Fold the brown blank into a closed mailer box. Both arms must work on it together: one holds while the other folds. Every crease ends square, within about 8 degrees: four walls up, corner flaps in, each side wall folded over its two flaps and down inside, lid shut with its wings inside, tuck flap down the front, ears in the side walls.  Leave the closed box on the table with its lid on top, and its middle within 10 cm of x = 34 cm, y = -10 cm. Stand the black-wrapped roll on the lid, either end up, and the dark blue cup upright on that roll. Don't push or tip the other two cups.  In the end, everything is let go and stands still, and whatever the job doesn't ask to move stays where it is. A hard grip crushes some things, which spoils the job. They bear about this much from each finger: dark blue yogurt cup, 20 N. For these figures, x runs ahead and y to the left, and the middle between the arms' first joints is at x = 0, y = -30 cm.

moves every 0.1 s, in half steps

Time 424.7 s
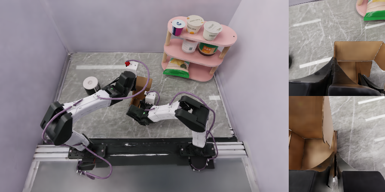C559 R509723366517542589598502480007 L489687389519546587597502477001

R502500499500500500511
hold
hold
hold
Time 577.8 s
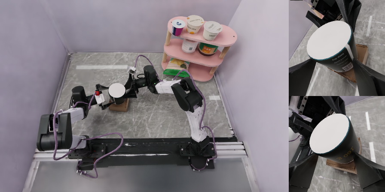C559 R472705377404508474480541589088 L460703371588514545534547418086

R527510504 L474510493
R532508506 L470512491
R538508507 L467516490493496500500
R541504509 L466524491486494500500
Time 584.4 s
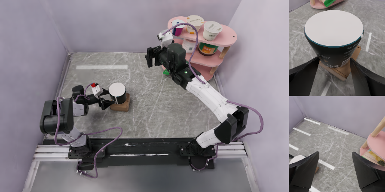C559 R514643398455517588589501546083 L458709373588515544545502411074

R560476549492564498500 L468500473490488504500
R561474547492564498500 L461490468490482504500
R562474546493562497500 L454474465487472506506
R561476544493562497500 L450466466484464508506
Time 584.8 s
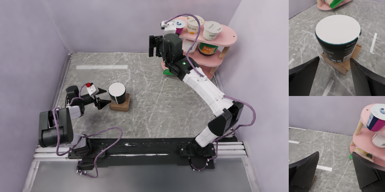C559 R520636405480519596598502520083 L452703372584515552551506414077

R563490543493564497500 L456462471478466507505
R563504543494564499500 L462464477474470505500
R559514541493560497500 L468466487472476504500
R556518535494554499500 L471468492474478505500
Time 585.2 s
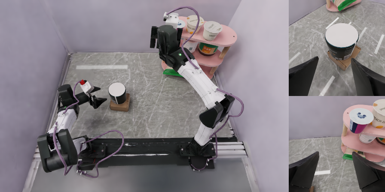C559 R526633412506520598600502494083 L447692370578518560560506420079

R550512530496548498500 L475476490478482502500
R542512518497536499500 L481496489479484501500
R537510514499532498500 L482500490482486502500
R535510513499528498500 L484498494485488502500
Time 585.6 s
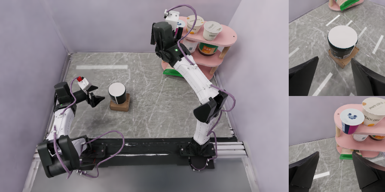C559 R529633415520521596598501479083 L446688369575522562563501423079

R532508517499528498500 L483488496489488505500
R530510517499526498500 L483486499493488504500
R530514517496524498500 L485490498493488504500
R530516514496522498500 L485492498493488504500
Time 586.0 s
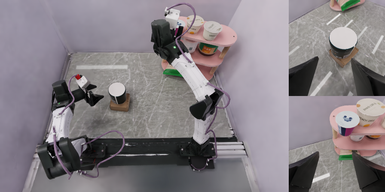C559 R530632417527520594596502472083 L445685369574523563565500424079

R530514514496522498500 L485492498493488504500
R529514512498520497500 L485490498493488504500
R525514510498516497500 L487496499495490503500
R521516508498514497500 L487502499495490503500
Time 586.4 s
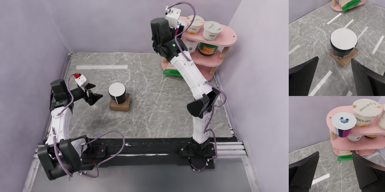C559 R532632418532521592594501467083 L444683369573524564566500425079

R519514507499512498500 L488506500495492503500
R516512506499510498500 L490506499495492503500
R516514506499510498500 L490506499496492505500
R514512507499508498500 L489506502496492505500
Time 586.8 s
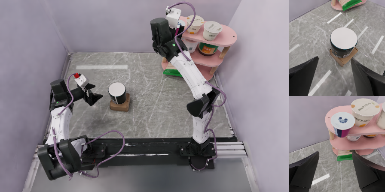C559 R533633418534521592594501465083 L444683369572525564567499425079

R514512507499508498500 L491504501498492504500
R509512506 L494502502
R504508502 L496500500
hold
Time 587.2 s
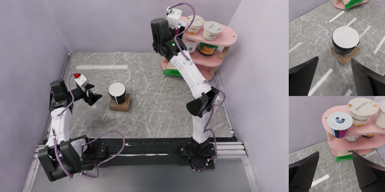C559 R534634419537521591593501462083 L442683369570527566569501427079

hold
hold
hold
hold
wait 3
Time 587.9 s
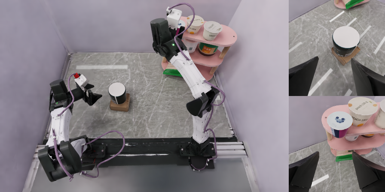C559 R534634419537521590592500462083 L442683369570527567569501428079

hold
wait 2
R499496498
R510506512510498496500
R520514523515498493500
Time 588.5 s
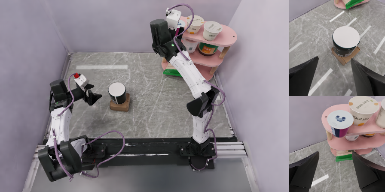C559 R534635419537521590592500462083 L442683369570527567569501428079

R526512529521496492500
R524476527528496499500
R519450526533496503500
R512442519534494505500
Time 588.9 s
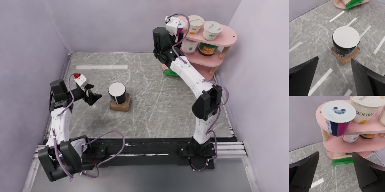C559 R538645423539515591592495461083 L442683369570527567569500428079

R510448515530494502500
R511460514524494501500
R512464516522494500500
R511466514522494500500
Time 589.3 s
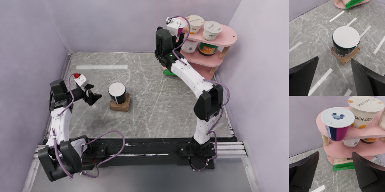C559 R540645426539508592592496462083 L442683369570527567569500428079

R512466511521494499500
R507460507517494501500
R504456502515494502500
R502456499514494503500
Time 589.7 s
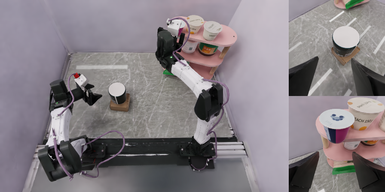C559 R541645427538504592592497462083 L442683369570527566569500428079

R501460497511494502500
R502464496509494504500
R502466496508494502500
R502470496507496503500
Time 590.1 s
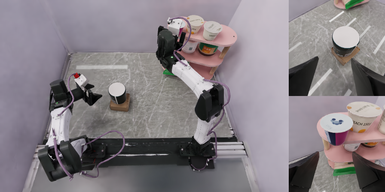C559 R541642427537502593593499463083 L442683369570527566569500427079

R503478498
R500492500
R498502504
R498504504
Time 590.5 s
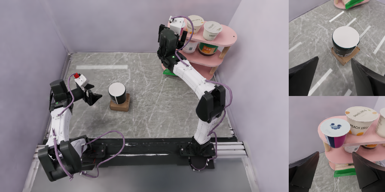C559 R541640427536500593593500464083 L442683369570527566569500427079

R499504503
R499504503
R499504503
R499504503
R499504503
R499504503
R499504503
hold
R504504514
R510504527
R512506537
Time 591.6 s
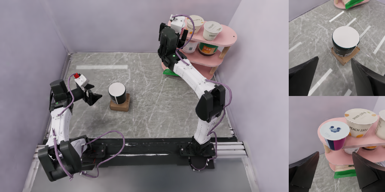C559 R543639428537499593593501463083 L442683369570527566569500427079

R514512544
R511514543
R508514542
R502512529
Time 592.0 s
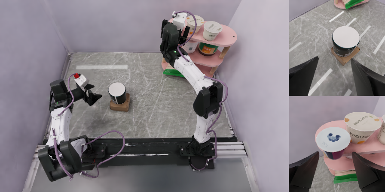C559 R546639435538500593593501462083 L442683369570527566569500427079

R502510525
R501510523
R502508525
R501510521
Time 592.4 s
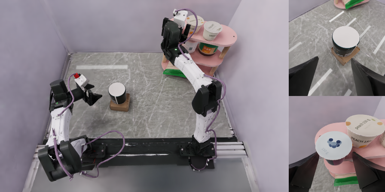C559 R547639438537500593593501463083 L442683369570527566569500427079

R500514519
R500512519
R500510522
R502510522
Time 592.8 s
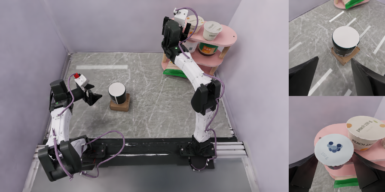C559 R548639440537500593593501463083 L442683369570527566569500427079

R502512518
R498512511
R494512506
R493508504
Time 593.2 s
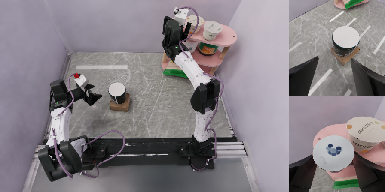C559 R548639442537500593593501463083 L442683369570527566569500427079

R495508503
R495508503
R495508503
R495508503
R497508502
R498504501
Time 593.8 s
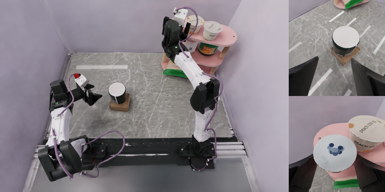C559 R548640442536501593593500464083 L442683369570527566569500427079

hold
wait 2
R498502497500500500495
R496504493502500499495
R497504495502500499494
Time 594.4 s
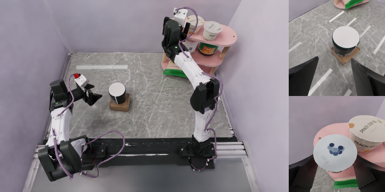C559 R548641442536501593593500464079 L442683369570527566569500427079

R500504496500500500494
R500498496502500499494
R500496496503500501494
R501496494503502501494
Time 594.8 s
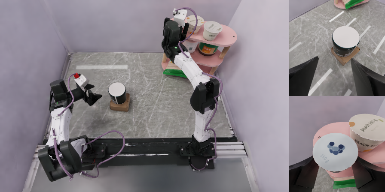C559 R548641442536501593593499464071 L442683369570527566569500427079

R500496496503500501494
R501496494502500499494
R498496494500500500494
R498492494501500502494
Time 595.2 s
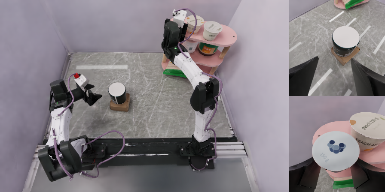C559 R548643443536501593593499464064 L442683369570527566569500427079

R498486494503500501494
R498486494503500501494
R498488494503500501494
R500488496
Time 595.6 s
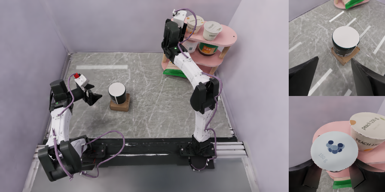C559 R548643442536501593593499464057 L442683369570527566569500427079

R500488496
R501488494
R502490496
R502492496
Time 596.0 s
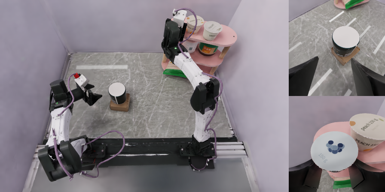C559 R547641442536501593593499464056 L442683369570527566569500427079

R502496499501500502495
R501502502500500500495
R501504502500500500495
R501504502500500500494
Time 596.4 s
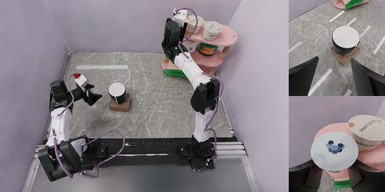C559 R548641442536500593593500464053 L442683369570527566569500427079

R501504502498500501495
R501504502498500501495
R501504502498500501507
hold
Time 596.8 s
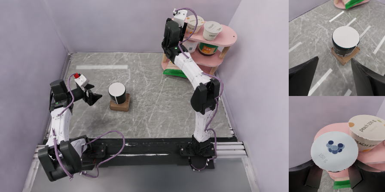C559 R548641442536500593593500464053 L442683369570527566569500427079

hold
hold
hold
hold
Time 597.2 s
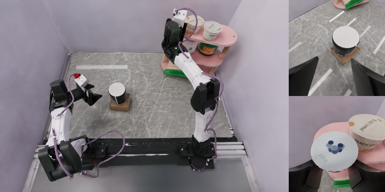C559 R548641442536501593593499464053 L442683369570527566569500427079

hold
hold
hold
hold
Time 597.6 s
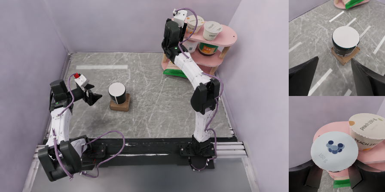C559 R548641442536501593593499464053 L442683369570527566569500427079

hold
R501496502
hold
hold
hold
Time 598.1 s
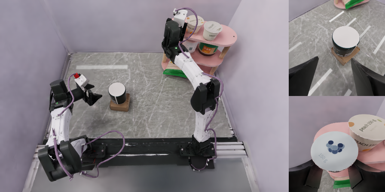C559 R548641442536501593593500464053 L442683369570527566569500427079

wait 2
R490494492
R482484483
R473480465
R461478447
R452484424499498498500
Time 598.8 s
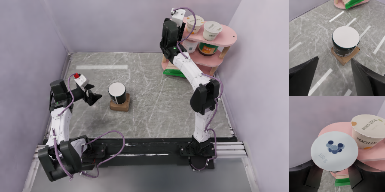C559 R543639439535501594594500465053 L442683369570527566569500427079

R451486408500496500500
R463492412500496500500
R465494416502496499500
R463498419503496501500
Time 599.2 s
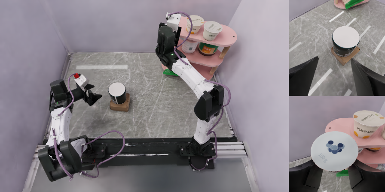C559 R536637426530501595595500470053 L442683369570527566569500427079

R464506428502496499500
R453514430500482500500
R448520434500468500500
R462520451500472500500
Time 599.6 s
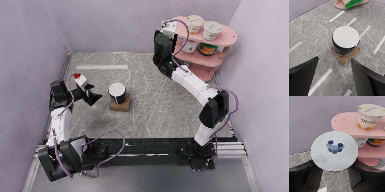C559 R530639416522502598598498478053 L442683369570527566569500427079

R450518451503464501500
R437518450504458502500
R443526458501464502500
R435526451501458502500
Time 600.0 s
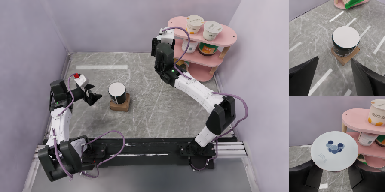C559 R524641409506502600600499494053 L442683369570527566569500427079

R430522450504454502500
R444524457503462501500
R435524451503458501500
R428524451504456502500
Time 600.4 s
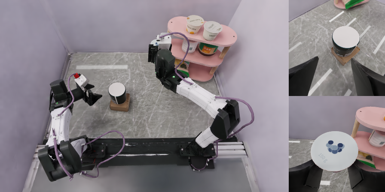C559 R516644403488502599599500512053 L442683369570527566569500427079

R439526456501464502500
R429534455501464502500
R426536459501466502500
R426544459501466502500
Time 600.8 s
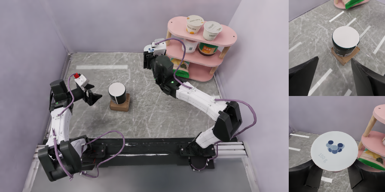C559 R508649397471502596596500529053 L442683369570527566569500427079

R423548457501466502500
R420546456502464503500
R425542460502468503500
R419550459501466502500
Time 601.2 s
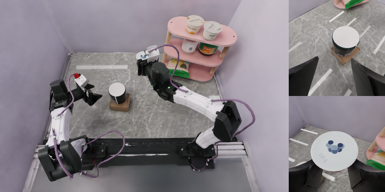C559 R498653391457502590590500543053 L442683369570527566569500427079

R416556458501466502500
R420562464500466500500
R418570460499466498500
R416568458499464498500
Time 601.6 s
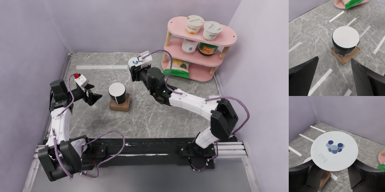C559 R488659386444502583583500556053 L442683369570527566569500427079

R422560460500466500500
R417562456500466500500
R417564456500464500500
R426560459500468500500
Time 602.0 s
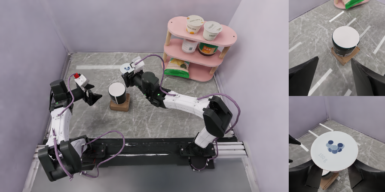C559 R477666381432503573573501568053 L442683369570527566569500427079

R432566465500472500500
R440568472500476500500
R441570478501480502500
R445570481500482500500
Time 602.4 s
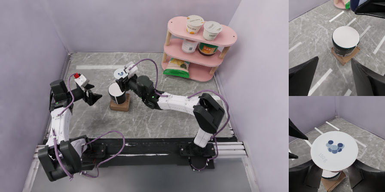C559 R469674379425503566566501575053 L442683369570527566569500427079

R455558481502484499500
R462546482503486501500
R469532484504490502500
R471528485505492504500
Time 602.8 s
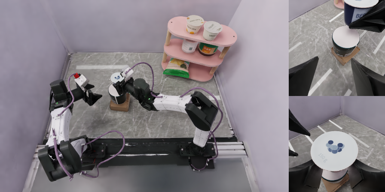C559 R464680378422504562562501578053 L442683369570527566569500427079

R474528486504492502500
R480522487504494502500
R484522489503494501500
R485522491
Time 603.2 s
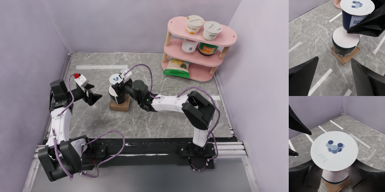C559 R462682378421504561561501579053 L442683369570527566569500427079

R482526490
R482530490
R484524489
R488516489
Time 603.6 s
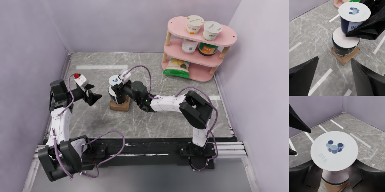C559 R461685378421505561561501579053 L442683369570527566569500427079

R489508490
R492506491
R492508491
R492508491
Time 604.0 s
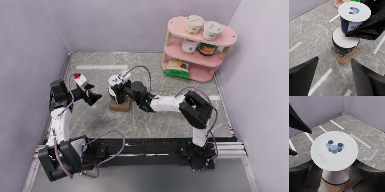C559 R461684377420503560560501580053 L442683369570527566569500427079

R492510491
R496512493
R501512497
R504510500
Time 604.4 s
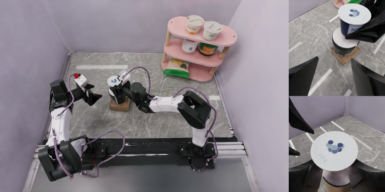C559 R460684376420502560560501580053 L442683369570527566569500427079

R504510500
R504510500
R503506501
hold
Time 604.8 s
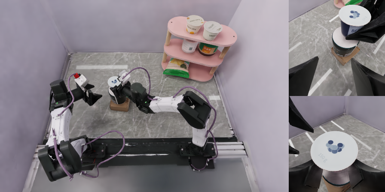C559 R460685376420503559559501580053 L442683369570527566569500427079

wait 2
R503508505
R504514510
R506518513
R505520516
R506512513
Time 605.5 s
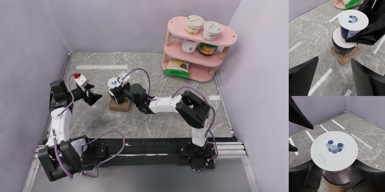C559 R460689376419504558558500581053 L442683369570527566569500427079

R507506515
R507502515
R506504513
R506508513
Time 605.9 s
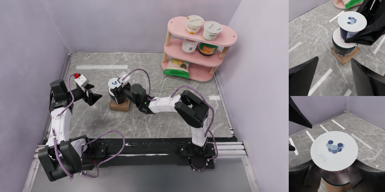C559 R460690377419504558558501581053 L442683369570527566569500427079

R505510511
R506508510
R506502510
R506498510
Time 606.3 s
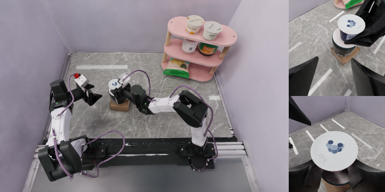C559 R460692376419504558558501581053 L442683369570527566569500427079

R505494511
R505494511
R505496511
R505496511
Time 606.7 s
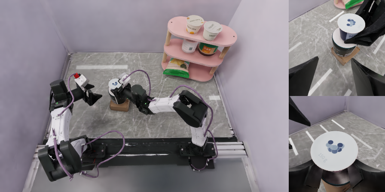C559 R460691377419504558559501581053 L442683369570527566569500427079

R503498508
R500498504
hold
hold
R499496498
R500496500
R500496500
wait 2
R500496500
hold
R500498500
R500502500
hold
